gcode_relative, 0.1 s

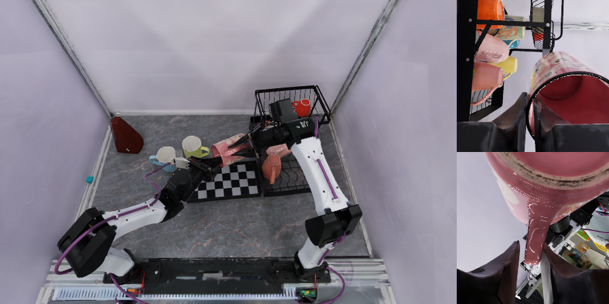R 325 -60 330, 17 77 -62, -66 -38 -65, 23. L 347 -12 227, 86 -50 -9, 7 -6 100, 7. Camera -94 -40 981, 53 0 -85, 0 -100 0

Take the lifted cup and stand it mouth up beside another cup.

T1 G91 G1 X-0.4 Y0.1 Z0.0 A0.0 B0.0 C0.0 S41.8
T2 G91 G1 X0.0 Y0.0 Z0.0 A0.0 B0.0 C0.0 S0.0
